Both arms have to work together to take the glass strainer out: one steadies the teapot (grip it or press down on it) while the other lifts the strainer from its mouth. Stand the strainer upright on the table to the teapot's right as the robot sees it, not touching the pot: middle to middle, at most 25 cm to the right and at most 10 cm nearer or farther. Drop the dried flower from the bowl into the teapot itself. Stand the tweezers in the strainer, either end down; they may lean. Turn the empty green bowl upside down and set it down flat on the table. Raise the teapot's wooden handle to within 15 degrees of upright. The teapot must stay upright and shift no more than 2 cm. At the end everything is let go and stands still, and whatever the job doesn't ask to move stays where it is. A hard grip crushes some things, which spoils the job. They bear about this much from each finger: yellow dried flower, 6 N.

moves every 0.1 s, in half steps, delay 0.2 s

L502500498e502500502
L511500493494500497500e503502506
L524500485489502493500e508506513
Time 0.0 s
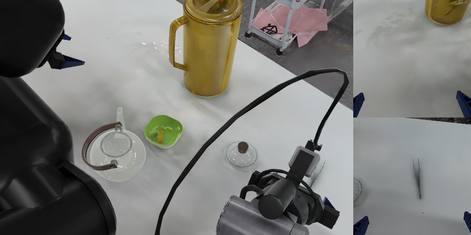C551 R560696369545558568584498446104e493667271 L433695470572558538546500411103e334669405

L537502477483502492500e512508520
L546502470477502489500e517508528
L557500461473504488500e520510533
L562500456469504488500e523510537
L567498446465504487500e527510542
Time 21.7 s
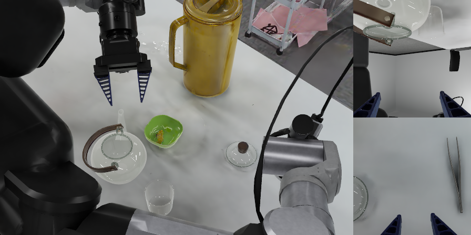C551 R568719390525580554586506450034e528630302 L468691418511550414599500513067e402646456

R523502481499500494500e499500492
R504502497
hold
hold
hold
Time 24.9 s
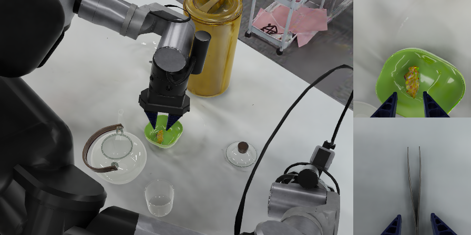C551 R579736391535570563587500451034e525643304 L486728429486599501599514495031e436633438

L498518500
L496520498
L498516498
L498514498
L500512498
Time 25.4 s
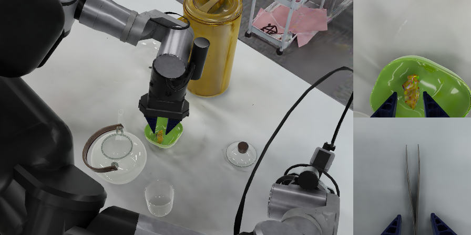C551 R579736391535569563587500451034e525644305 L486732429486599501599514496031e436636437

L498512498
L498512500
L498510500
L500506498
L500504498
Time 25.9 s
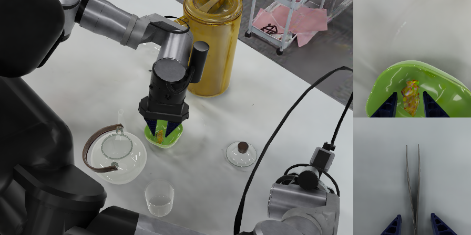C551 R579736391535570563587500451034e525644305 L485735430486599501599514496031e436638437

hold
hold
L500502498500502500495
L500502498500502500495
L500500498500500500495
L500500500500500500495
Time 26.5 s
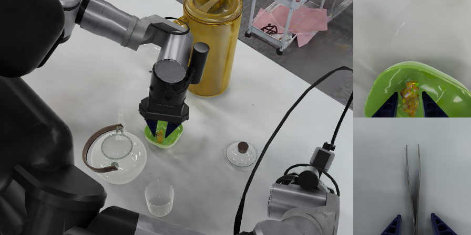C551 R579736391535570563587500451034e525644305 L486735429486599501599514495026e437638436

L500500500500500500495
L500500500500500500495
L500500500500500500495
L500500500500500500495
L500500500500500500495
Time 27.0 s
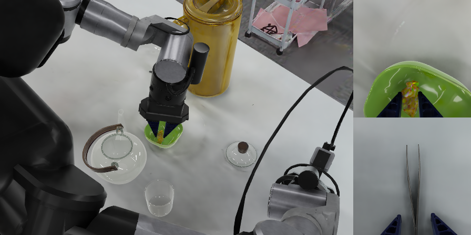C551 R579736391535570563587500451034e525644305 L486735429486599501599514495019e437638436

hold
hold
hold
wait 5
R500500500500500500467
R500500500500500500467
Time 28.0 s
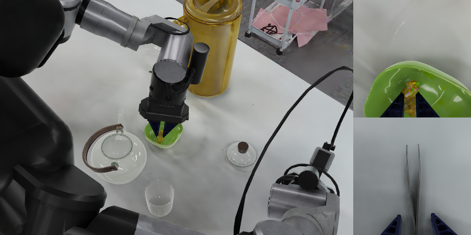C551 R579736391535570563587500451034e525644305 L486735429486599501599514495015e437638436

R500500500500500500480
R500500498
hold
hold
R500478498 L500480500
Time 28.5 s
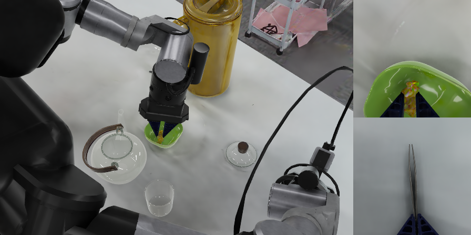C551 R579736391535570563587500451005e525643304 L486735429486599501599514495015e436637437

R500458498 L500462500
R505424505 L502434500
R505404509 L502420498
R505398509 L504414499
R503402508 L504416499
R503422508 L504434499
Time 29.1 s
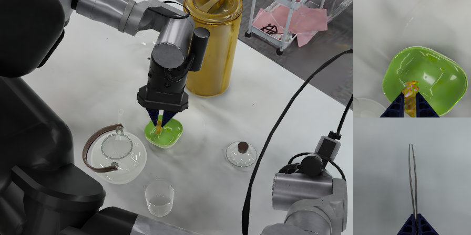C551 R579721390535571562587500451005e527635299 L485721430486599501599514495015e435630440

R503442508 L502450498
R501470506 L500474498
R505482507 L502488498
R506490503
R506490503
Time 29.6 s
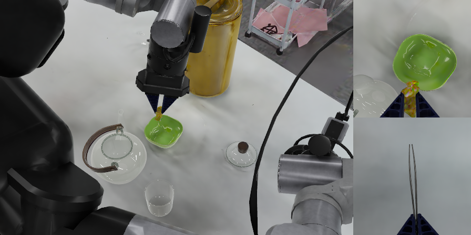C551 R578710390534570562587500451005e527628296 L485711429486599501599514495015e434624442

R506490503
R506490503
R504492502
R502496502
hold
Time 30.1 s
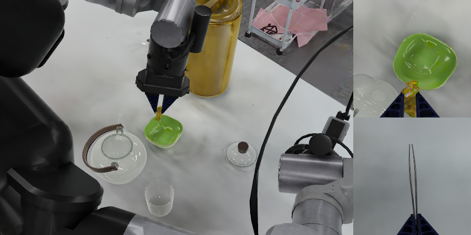C551 R579710391535570562587500451005e527628296 L485711429486599501599514495014e434624442

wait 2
R491500507500502502496e501500504
R467500520499502510496e503500510
R429504535497502522496e504498519
R395502549496502532496e507496527
R362498553493500539496e506494535
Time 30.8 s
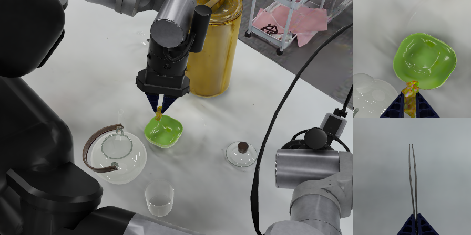C551 R572709394531573561586507449005e527627299 L485710429486599501599514495014e434623442

R333494547486500545496e507492541
R312486534480498544496e506490547
R300478515475494541496e504486551
R298472486467490538496e503482553
R306466457460488531496e501480557
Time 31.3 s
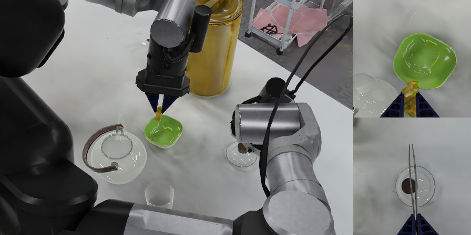C551 R529707403500587549578531445005e529625309 L485710429486599501599514495014e434623442

R326462429455486522496e497478556
R353460408452484512496e495476554
R384460396453482502496e494474550
R415460394458482495496e492474543
R444464400463484491496e491476537
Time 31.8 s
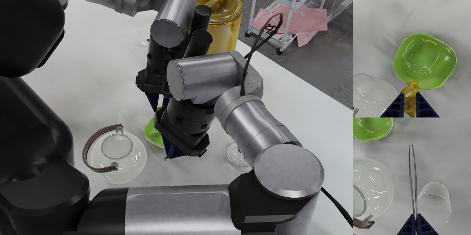C551 R487698384481598509578521442005e528619322 L486710429486599501599514495014e434623442

R467468415469486488496e492480531
R482476437477490489496e493486523
R491486463487494492496e496492514
R498494484494498497496e499498504
R499498494
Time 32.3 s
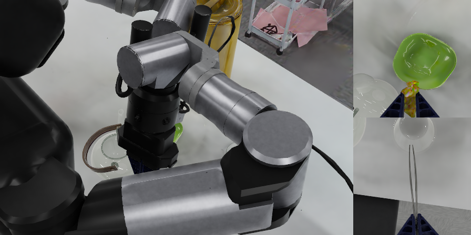C551 R479691366489598485584501446005e526615329 L485710429486599501599514495014e434623442

hold
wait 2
L500500500498502500500e498502502
L496500498494508499500e493502505
L493502493492516497500e486502512
L491504489489524493500e477502521
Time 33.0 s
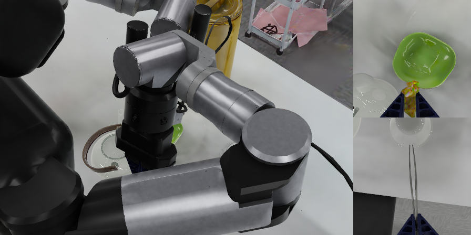C551 R479691364490598483585500447005e526615330 L486710429486599500599514493014e433623442

L490502485485532490500e470502526
L484500484483538488500e464502530
L481496477482544484500e457500533
L477492475480548481500e453500534
L476490471480550479500e450502532
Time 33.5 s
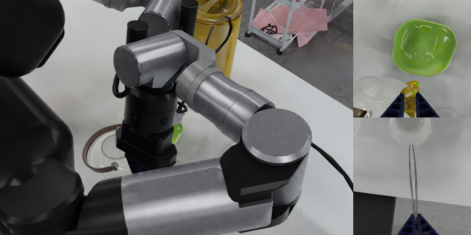C551 R479691364490598483585500447005e526615330 L483710426494599492594503466014e427623448

L474488470483552478500e446502531
L470484468485554476500e444500529
L468480468485554472500e440498529
L464478467488552470500e438496526
L462478467489550472500e439496520
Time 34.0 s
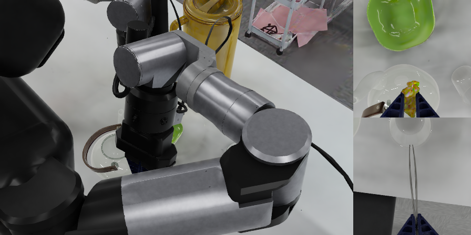C551 R479691364490598483585500447005e526615330 L476706419506597477566479428014e413623456

L462476465491550473500e443496517
L466476467493546473500e446494513
L466478469495542473500e448494509
L467480472497538475500e455494508
L469484476499532480500e461494505
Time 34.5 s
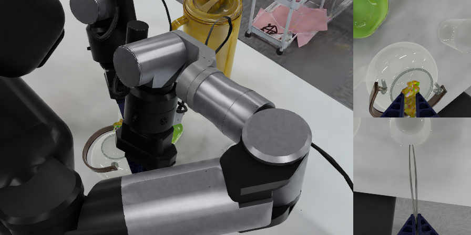C551 R479691364490598483585500447005e526615330 L467699411517592465521461410014e399621460

L477486479500526484500e471496502
L482490484500518488500e480498501
L491494489499512494500e488498500
L497500496e496500499
hold
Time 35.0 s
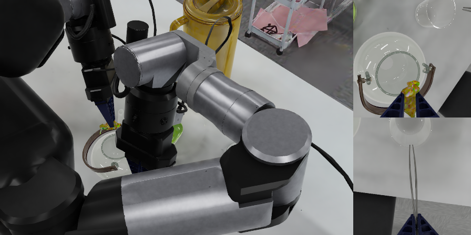C551 R479691364490598483585500447005e526615330 L461696406522589459493460409014e390620462

hold
hold
hold
hold
hold
R502522502 L503520494
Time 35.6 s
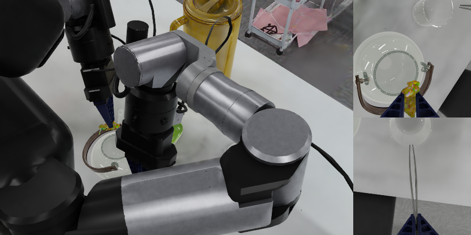C551 R479691364490598483585500447005e526615330 L461696406522588459492459409014e390620462

R503542506 L506538489
R505560509 L504554486
R508566513 L503558492
R505542507 L501538496
R505534509 L500530498
R506538515 L502532500
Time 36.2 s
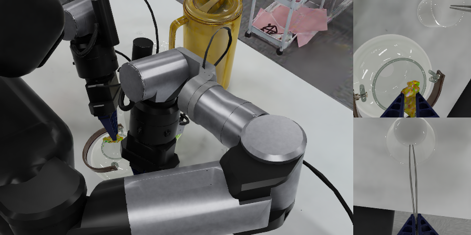C551 R480702366490598483585500447005e526621332 L462706404521589459491460409014e393625461

R505530509 L498526500
R505524507 L500514500
R505526509 L500510498
R503524508 L500510498
R505520509 L500504498
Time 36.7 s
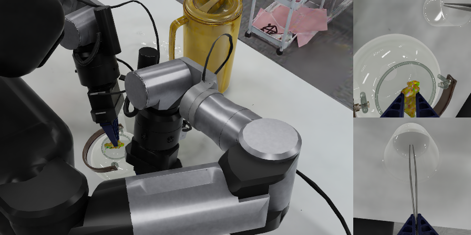C551 R482710368490598483585500447005e526625333 L462711404521589459492460409014e394628461

R505516507
R503514504
R501512504
R501512504
R501508504
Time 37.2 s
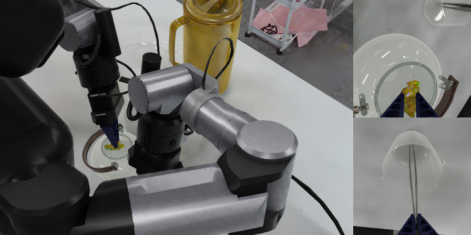C551 R482714370489598483585500447005e525628334 L462712404521589459492460409014e394629461

R501508504
R503510504
R501508504
R502504502
hold
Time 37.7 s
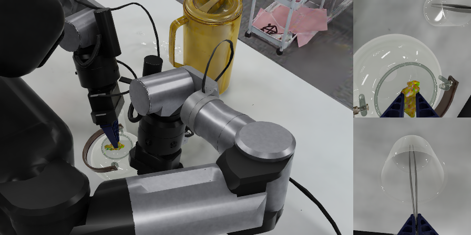C551 R483716370489598483585500447005e525629335 L462712404521589459492460409014e394629461

hold
hold
R502502502502500500524 L500500502500500498514
R502500502502500500524 L500500502500500498514
R500500500500500500518 L500500500500500500509
hold
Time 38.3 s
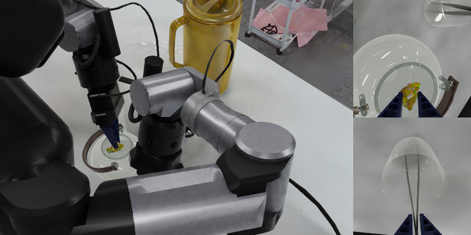C551 R483716371489598483585500447018e525629335 L462712404522588459492460409023e394629461

hold
hold
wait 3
R500482500 L498482504
R500466500 L497464506
R501448504 L494450511496496498500
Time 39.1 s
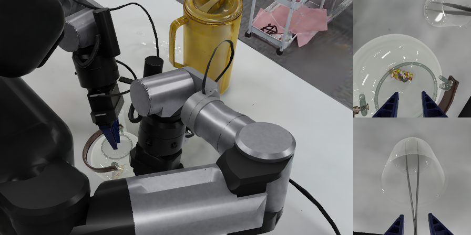C551 R483716370489598483585500447028e525629334 L462712404522588459492459409028e393628461

R501440506504500501500 L488448513490494497500
R503456525513500508500 L482464516480488495500
R503476537519502512500 L476480515472484496500
R502500551524506519500 L473498519468480496500
R502512561527506524500 L475506521468478496500
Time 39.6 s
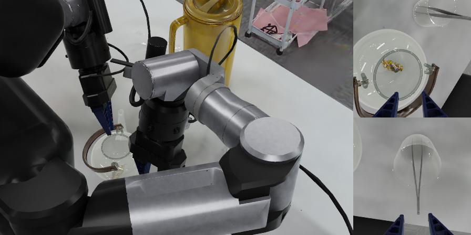C551 R483705375485598490584508447028e526625331 L458701407526582449497447415028e382625462

R506520561529506526500 L471516520466478498500
R506520563529506526500 L473520521466478496500
R506520563529508524500 L473524523468478496500
R506520565529508524500 L473524523468478498500
R507518555527508524500 L471524522466478498500
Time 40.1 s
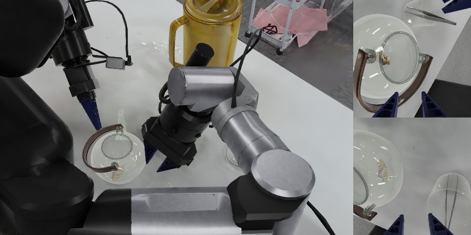C551 R483709391463591517577540451028e527631323 L451704410541561432507424435028e367630459

R505516551523508521500 L471524520466478498500
R502510529513504512500 L471528518466478498500
R501504510 L471530518468478496500
L482522514482486500500
L486522512486490500500
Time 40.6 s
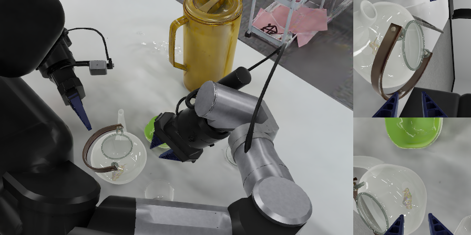C551 R484712401453582532569557455028e527639319 L445708414554540426513409461028e360639456

L489520509484492496500
L485526508486490500500
L491518509488492500500
L493512507492494499500
L495512505494496499500
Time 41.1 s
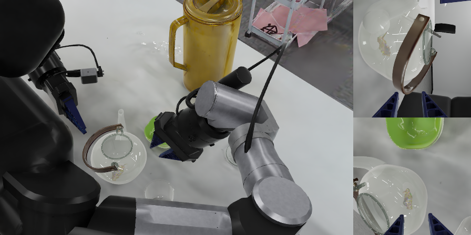C551 R484712401452582532569557456028e527639319 L441714417561528426515404476028e358648452

L495510505494496499500e492528485
L496510503494496499500e492528483
L495508505494494499500
L495508505494496499500
L496508503494496499500
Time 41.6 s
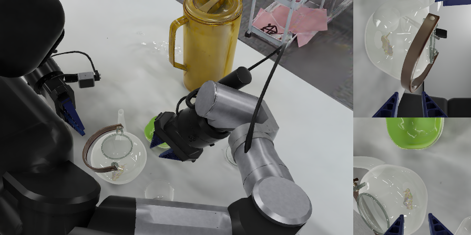C551 R484712401452582532569558456028e527639319 L440716418564523427515403482028e358653450

L498506502
hold
hold
hold
R498504500 L507502493
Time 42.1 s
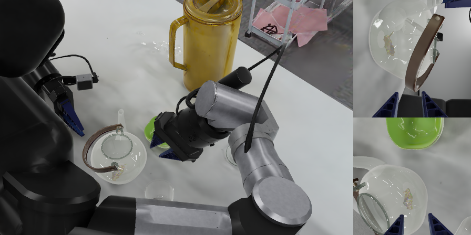C551 R484712401452582532569558456028e527639319 L440717418565521427515402485028e358655448

R498506502 L514504486
R496518501 L521506475
R494528501 L526508469
R488532500 L522498471501502504500
R488528502 L517490476501502506500
R486518502 L506472485502502516500e486466512
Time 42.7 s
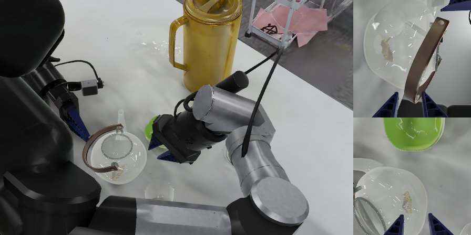C551 R483715402452582533569558456028e526641320 L444718414566521428515402485028e359656448

R484510502 L499460490501502524500
R486504500 L502446498503500527500
R488502500 L504446497504502531500
R494500499 L509448495504502533500
L515450496504502533500
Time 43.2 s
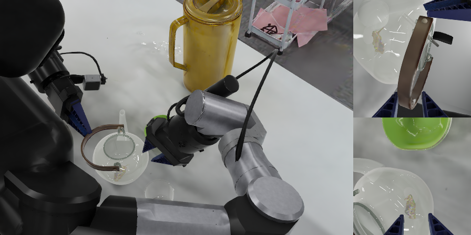C551 R479719403452582533568558455028e525643322 L446710411560535428535407484028e357645452

L523454495504502533500
L529456496504502531500
L537460497502502531500
L536466499502502531500
L527480497504502517500
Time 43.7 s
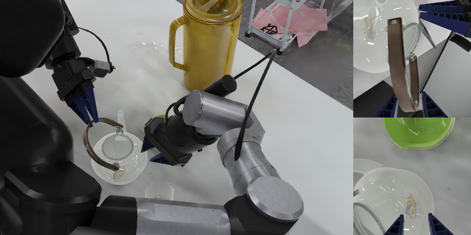C551 R479719403452582532568558456028e525643322 L452698411544554428564425483028e364631458

L524488499504502513500
L522492499502502518500
L528486500502502516500
L520492503502500512500
L516496500501500510500
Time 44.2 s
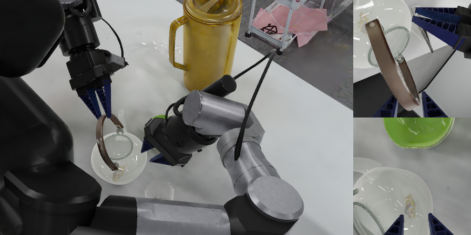C551 R479719403452582532569558456028e525643322 L458694410534561429575436481028e374629461

L514498502501500510500
L512498502501500508500
L510498501501500506500
L510500501501500506500
L512500502501500506500
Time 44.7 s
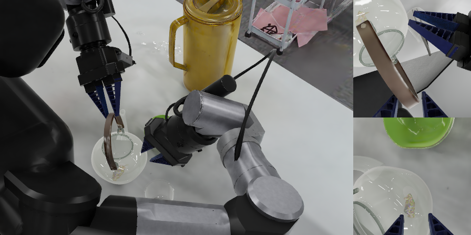C551 R479719403452582532569558456028e525643322 L462693410529564429580443481028e380628462

L510500501501500506500
L506500501
hold
hold
hold
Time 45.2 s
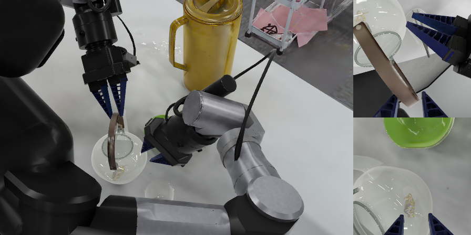C551 R479719403452582532569558456028e525642322 L464692410526565429582446481028e384628462

hold
R510492499 L493496507
R520484499 L488490515
R528478504496508501500 L482472530
R527478508491516505500 L482460542
R520484515487524508500 L483452552
R516490520485530510500 L485450555
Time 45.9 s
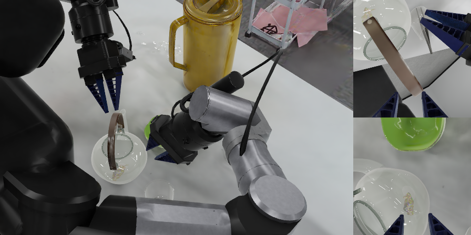C551 R482716403453582532566557452028e526641322 L460689414525565429583447481028e382626462

R509494523482530512500 L493470535
R509494525482530512500 L500490512
R509494525482532512500
R507494523480532512500
R507496523480532512500
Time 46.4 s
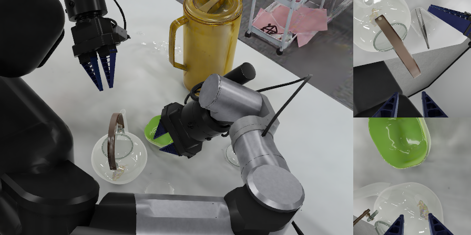C551 R486713409454582533542553426028e525640326 L458682422526566429582447481028e379623462

R507496525483532510500
R507500523483532510500
R503502525482532512500
R503504527482532512500
R503506527482532512500
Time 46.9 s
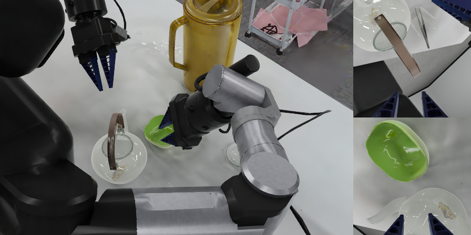C551 R488712414455583532512541410028e524639331 L458682422526565429582447481028e379623462

R505506527482532512500
R505506525482532512500
R503504525482532512500
R503504525482532512500
R503504527482532512500
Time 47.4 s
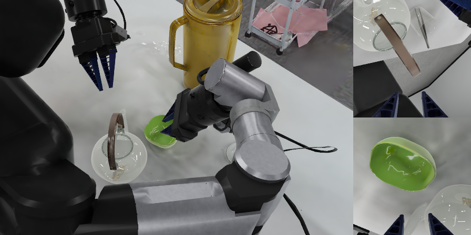C551 R489714420455584531484527405028e523639335 L458682422526565429582446481028e379623462

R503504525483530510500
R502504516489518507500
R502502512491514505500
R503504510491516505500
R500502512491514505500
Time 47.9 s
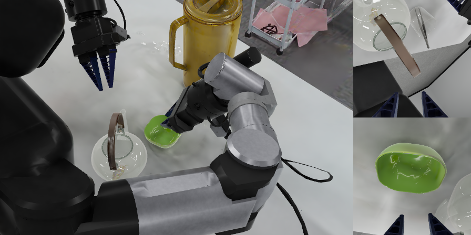C551 R489715425456584530458510410028e521639340 L458682422526565429582446481028e379623462

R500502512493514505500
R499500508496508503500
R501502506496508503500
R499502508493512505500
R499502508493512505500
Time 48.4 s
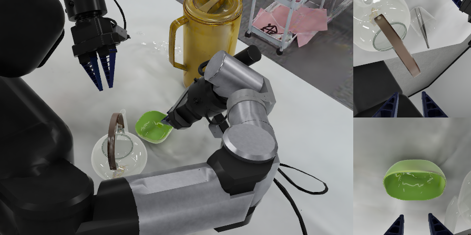C551 R490715428456585530449504414028e520639342 L458682422526565429582446481028e379623462

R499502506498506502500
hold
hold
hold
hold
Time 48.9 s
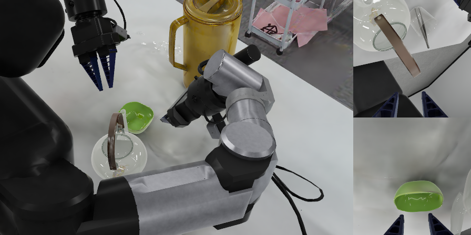C551 R490715429456585530445500417028e519639343 L458682422526565429582446481028e379623462

L500502502502498502500e500500500
L501508504501494506500e500502500
L503518508501488510500e498508500
L504530513502482516500e496514499
L506538515502476518500e494518499
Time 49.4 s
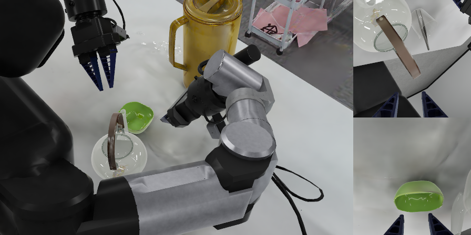C551 R490715429456585530445500417028e519639343 L458683423527567431585450484028e378623462

L506542517501472520500e492520499
L505548521501468524500e490522499
L507550523501464524500e490524497
L507552525501460524500e486526496
L507550527499458524500e484526496
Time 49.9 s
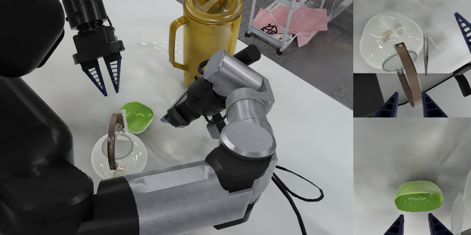C551 R490715429456585530445500417028e519639343 L460695428531574440594468509028e376628461

L507550527499456522500e485528494
L506548531499454522500e483526494
L504546529497456520500e485526494
L504542529496456516500e485524492
L502538529496458514500e483524492
